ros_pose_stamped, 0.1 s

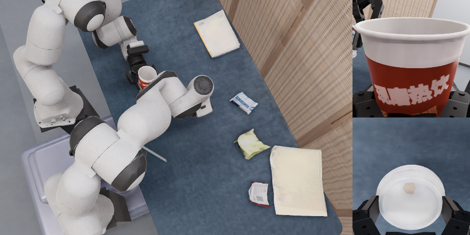R 527 49 91, -1 21 -98, -100 -6 0, 66. L 368 176 101, 5 -100 -6, -95 -6 30, 56. Camera 297 -395 1414, 10 28 -95, 94 -34 0
right_pose: {position: {x: 0.5267, y: 0.0494, z: 0.0905}, orientation: {x: -0.726, y: 0.680, z: 0.078, w: 0.072}}
right_gripper: {position: 0.0658}
left_pose: {position: {x: 0.3685, y: 0.1756, z: 0.1015}, orientation: {x: 0.596, y: -0.417, z: 0.420, w: 0.542}}
left_gripper: {position: 0.0563}

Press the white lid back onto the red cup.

right_pose: {position: {x: 0.5133, y: 0.0603, z: 0.1213}, orientation: {x: -0.725, y: 0.681, z: 0.078, w: 0.071}}
right_gripper: {position: 0.0580}
left_pose: {position: {x: 0.3669, y: 0.1752, z: 0.0830}, orientation: {x: 0.586, y: -0.452, z: 0.436, w: 0.513}}
left_gripper: {position: 0.0560}
